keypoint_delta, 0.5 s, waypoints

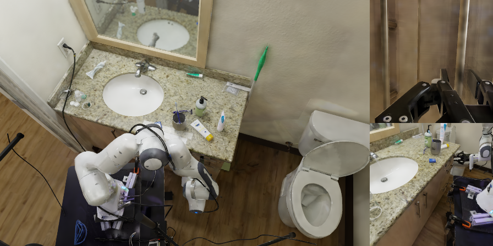R 101 1419 460, 12 32 94, 8 -95 32, 32. Camera 1332, 0 89 45, 100 0 0

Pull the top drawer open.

R515498504497504499500505500
